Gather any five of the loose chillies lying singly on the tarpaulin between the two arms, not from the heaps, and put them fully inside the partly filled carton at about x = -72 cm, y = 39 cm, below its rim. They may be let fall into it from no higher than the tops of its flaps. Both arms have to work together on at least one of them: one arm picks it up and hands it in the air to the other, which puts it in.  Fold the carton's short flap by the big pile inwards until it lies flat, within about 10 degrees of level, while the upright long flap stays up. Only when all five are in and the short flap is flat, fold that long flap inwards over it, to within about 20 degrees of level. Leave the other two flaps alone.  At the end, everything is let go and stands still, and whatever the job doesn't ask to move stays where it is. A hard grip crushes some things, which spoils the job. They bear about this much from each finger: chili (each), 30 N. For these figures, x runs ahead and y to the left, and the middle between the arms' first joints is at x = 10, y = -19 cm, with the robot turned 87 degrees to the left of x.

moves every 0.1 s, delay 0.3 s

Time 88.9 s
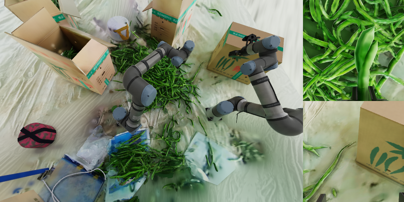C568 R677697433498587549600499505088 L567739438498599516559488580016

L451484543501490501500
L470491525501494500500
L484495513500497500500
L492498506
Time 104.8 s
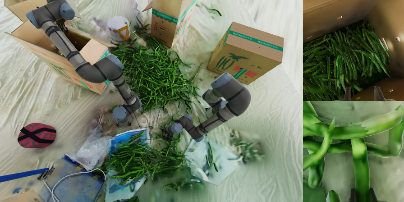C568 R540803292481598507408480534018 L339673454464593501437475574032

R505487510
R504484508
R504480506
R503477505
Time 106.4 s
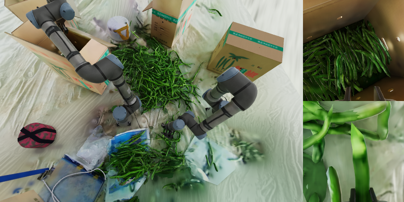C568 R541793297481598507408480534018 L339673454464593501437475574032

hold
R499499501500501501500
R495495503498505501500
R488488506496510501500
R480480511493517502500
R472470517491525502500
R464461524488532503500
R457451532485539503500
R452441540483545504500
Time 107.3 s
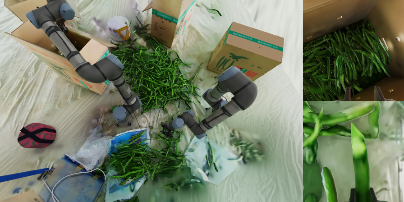C568 R538790299480598505412480543018 L339673454464593501437475574032

R448432549480550504500
R447422559478554504500
R447414569476558505500
R450406578475560505500
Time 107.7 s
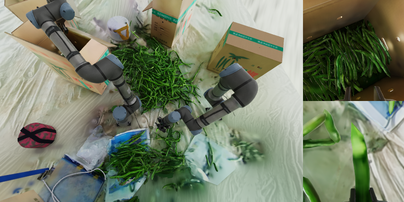C568 R528778307478598500432485572018 L339673454464593501437475574032

R463426563481547504500
R468420569480548504500
R473415576478550504500
R476403588475554504500
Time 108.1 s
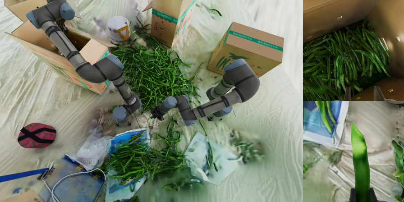C568 R515757323473596492474500596018 L339673454464593501437475574032

R483421572480543503500
R489415578479545504500
R495411582478547504500
R502401590475550505500
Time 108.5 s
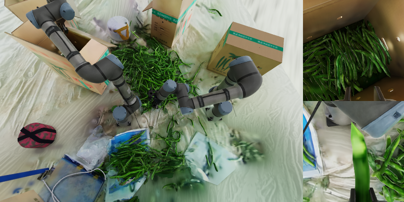C568 R508737341465593488514518597018 L339673454464593501437475574032

R504421572480540504500
R510418574479540505500
R516417574479540505500
R522413577478541505500
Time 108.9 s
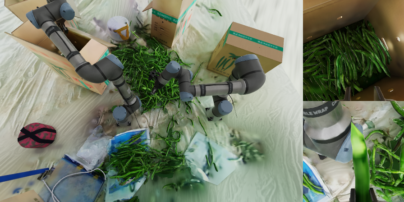C568 R507716361457589486548535580018 L339673454464593501437475574032

R527411577477541505500
R530415572478539506500
R531423563480535505500
R529434553483529505500
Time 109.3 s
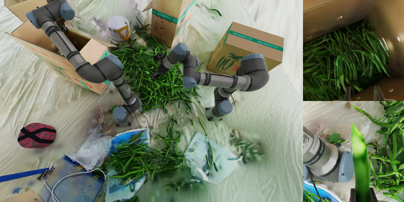C568 R511696378449585487569550553018 L339673454464593501437475574032

R525447541486523504500
R519462529490517503500
R513476518493511502500
R508487510496506501500
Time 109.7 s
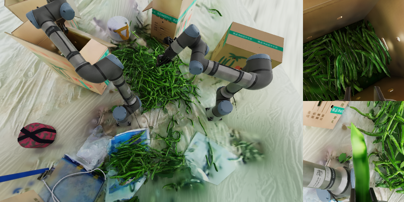C568 R518678393442581489577559524018 L339673454464593501437475574032

R504493505498503501500
R502497502
R501498501
hold
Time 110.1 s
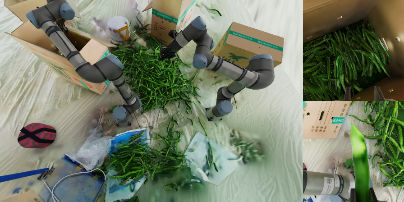C568 R521673398440579489578561514018 L339673454464593501437475574032

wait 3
L504500500500501499500
L515500501500505497500
L532500503500511495500
L555500504499518491500
L578499504500526488500
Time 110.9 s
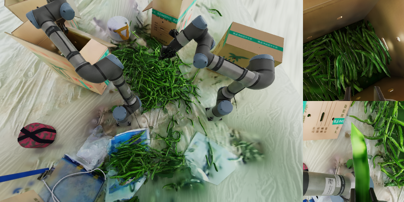C568 R521672398439579489578562513018 L339673454464593501437475574032

L601499502500533485500
L623498499501540483500
L642498493503546481500
L614498493503537485500
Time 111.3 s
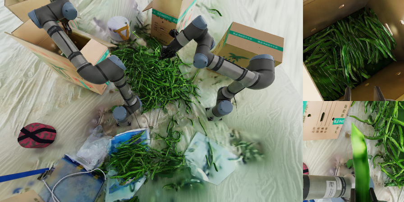C568 R521672398439579489578562513018 L353672455472596506449480583032

L626498486504541484500
L638497478506545483500
L612498480505536486500
L629497471507542484500
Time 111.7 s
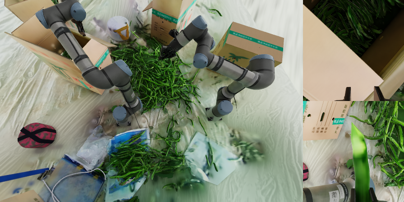C568 R521672398439579489578562513018 L384672454490598515477483596032

L642496461510546482500
L615497467509537485500
L630496457512542483500
L638495446514545482500
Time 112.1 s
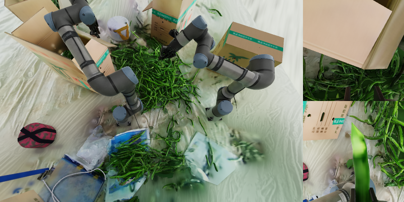C568 R521672398439579489578562513018 L414671448509598520509480598032

L611496455512536485500
L621496444515539484500
L625495436518541482500
L599496447515532486500
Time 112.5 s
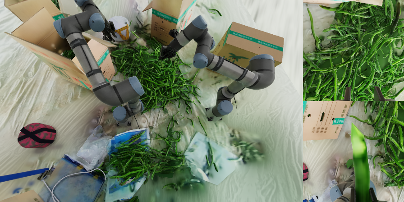C568 R521672398439579489578562513018 L446670437530593522538467586032

L604496439517534484500
L604496433519535483500
L606495425521536481500
L583496440517528485500
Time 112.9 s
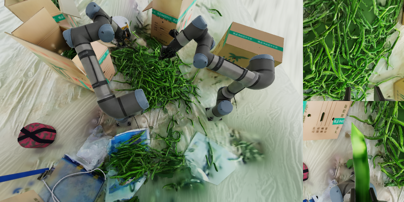C568 R521672398439579489578562513018 L473669424549585522556451566032

L577496439518526485500
L570497441518524485500
L566497441518523485500
L559498445517521486500
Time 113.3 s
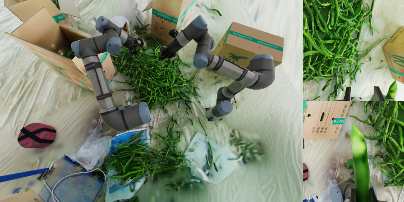C568 R521672398439579489578562513018 L496668407565574519563434541032

L548498453515517488500
L534499465511512491500
L522499477507508494500
L512500487504504496500
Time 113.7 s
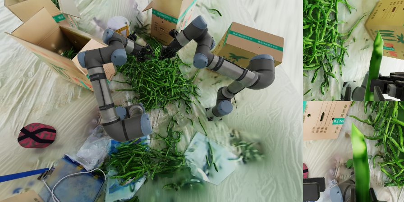C568 R521672398439579489578562513018 L511667394577563515560422519032

L506500494502502498500
L503500497
hold
hold
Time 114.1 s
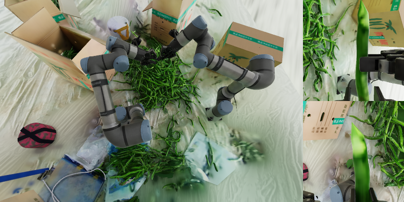C568 R521672398439579489578562513018 L516667388580558514557418510032

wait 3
L505504501499499500500
L510507502497498500500
L514510502496496500500
L517512503497497500500
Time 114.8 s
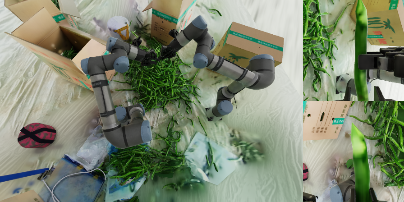C568 R521672398439579489578562513018 L517667388581557514557418510032

L518513503498498500500
L516512503
L514511502
L513509502
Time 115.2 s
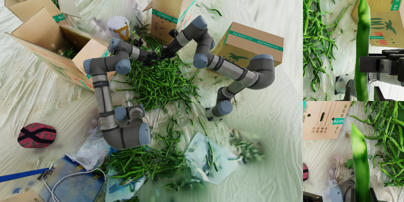C568 R521672398439579489578562513018 L520669389580558514556418513032

L510508502
L508506502
L505505501499499500488
L503503501499499500488
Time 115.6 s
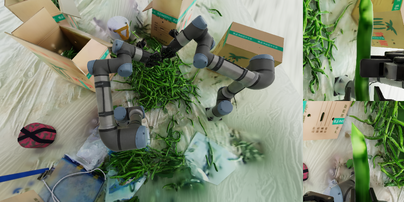C568 R521672398439579489578562513018 L524672389580558514556418513032

L502502501499499500488
hold
L500501500500500500495
hold
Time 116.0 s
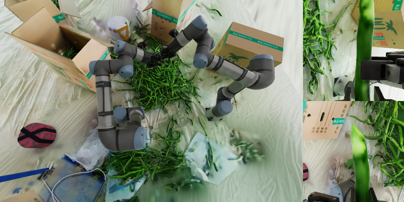C568 R521672398439579489578562513018 L525673389580558515556418514026

R500500500500500500515
R500500500500500500515
R500500500500500500515
R500500500500500500515
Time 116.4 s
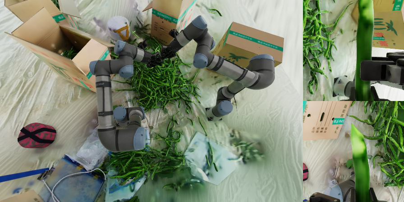C568 R521672398439579489578562513018 L525673389580558515556418514021

R503497501
R505494501
R507491501
R508490501
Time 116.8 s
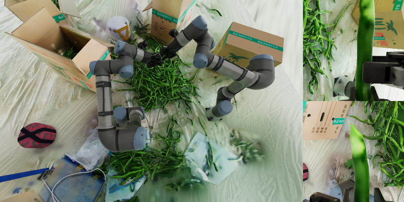C568 R521672398439579489578562513033 L525673389580558514556418514021

R509489501
R508490501
R508491501
R507491501
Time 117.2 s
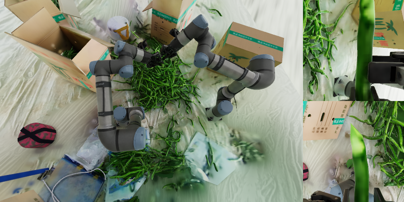C568 R522670398439579489578562513033 L525673389580558514556418514021

R507492501
R506493501
R506493501
R505494501
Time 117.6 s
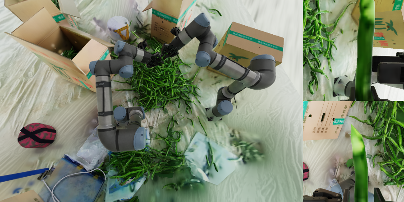C568 R524668398439579489578562513033 L525673389580558515556418514021

R505494501
R505495501
R505495501
R504495500
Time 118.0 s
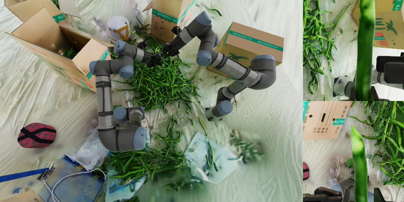C568 R525667399439579489578562513033 L525673389580558515556418514021

R504495500
R504496500
R504496500
R504496501
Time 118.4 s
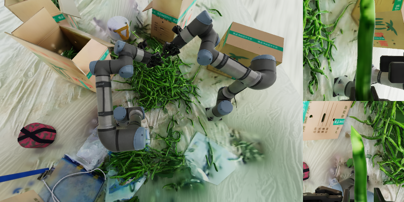C568 R525666399439579489578562513033 L525673389580558515556418514021

R504496501
R504495501
R504495500
R504496500
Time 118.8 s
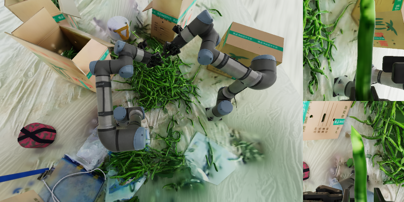C568 R526665399439579489578562513033 L525673389580558515556418514021

R503497500
R503498500
R502499500
R502499500
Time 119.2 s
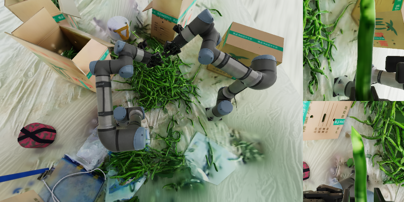C568 R527665399439579489578562513033 L525673389580558515556418514021

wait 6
L497500504499499501500
L489500515497495503500
L476499532493490506500
L458498552489482510500
L437497573485475514500
L413497591481467517500
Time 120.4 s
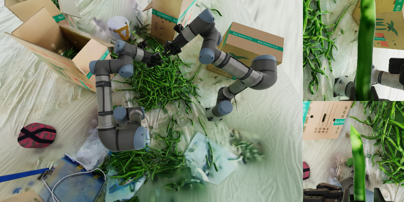C568 R527664399439579489578562513033 L524673391579559515557419516021

L426498575484472514500
L406498584482466516500
L384498591480460518500
L403499573484467515500
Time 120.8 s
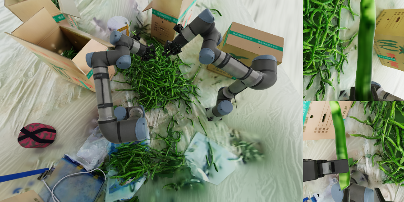C568 R527664399439579489578562513033 L508672409568570522560430539021

L377499581482460517500
L406499558487469512500
L376499566485461515500
L404499549489470511500
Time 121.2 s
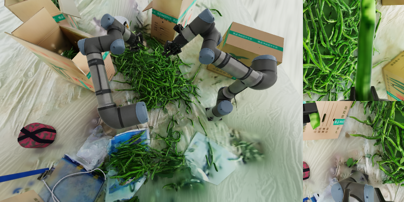C568 R527664399439579489578562513033 L484672428550582528553445565021

L370500556486460514500
L398500542490469511500
L364500546488459514500
L394500533491468511500
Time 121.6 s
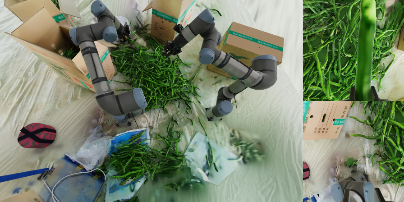C568 R527664399439579489578562513033 L458672443532590530537459583021

L361500534489459514500
L392500524492468511500
L362500522491460514500
L394500515494469510500
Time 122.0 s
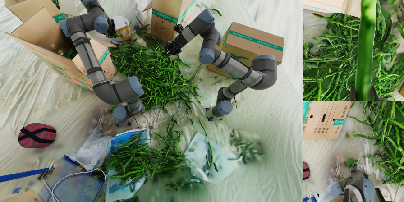C568 R527664399439579489578562513033 L429672453513595528514470595021

L368500511493461513500
L351500505493456515500
L377500502494464513500
L368500495494461514500
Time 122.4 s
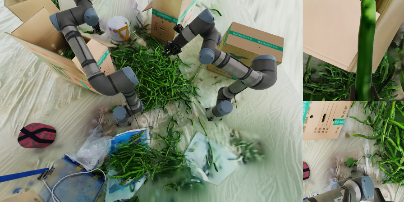C568 R527664399439579489578562513033 L400672458495597523488477597021

L371500489495462514500
L374501484496463514500
L388501482496467513500
L415501484497474511500
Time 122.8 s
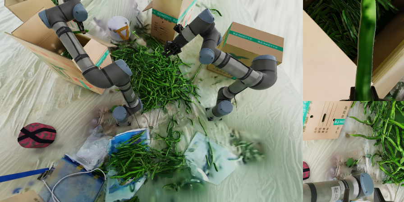C568 R527664399439579489578562513033 L368672459478597513459479589021

L444500489499483507500
L467500493499490504500
L483500496500495502500
L492500498
